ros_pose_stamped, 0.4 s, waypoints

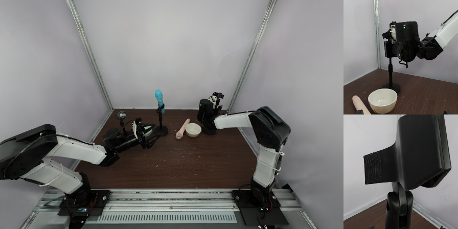R 450 -299 249, 71 -70 -1, -70 -71 7, 58. L 220 81 248, 41 -89 18, -91 -42 0, 73. Camera -187 11 670, 79 -2 -62, -1 -100 2
right_pose: {position: {x: 0.4501, y: -0.2988, z: 0.2493}, orientation: {x: 0.669, y: -0.245, z: 0.639, w: 0.290}}
right_gripper: {position: 0.0575}
left_pose: {position: {x: 0.2202, y: 0.0813, z: 0.2480}, orientation: {x: 0.542, y: -0.345, z: 0.645, w: 0.414}}
left_gripper: {position: 0.0733}

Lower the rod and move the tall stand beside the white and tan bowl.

right_pose: {position: {x: 0.4663, y: -0.3045, z: 0.2609}, orientation: {x: 0.655, y: -0.272, z: 0.644, w: 0.287}}
right_gripper: {position: 0.0577}
left_pose: {position: {x: 0.2202, y: 0.0813, z: 0.2479}, orientation: {x: 0.541, y: -0.346, z: 0.644, w: 0.416}}
left_gripper: {position: 0.0744}
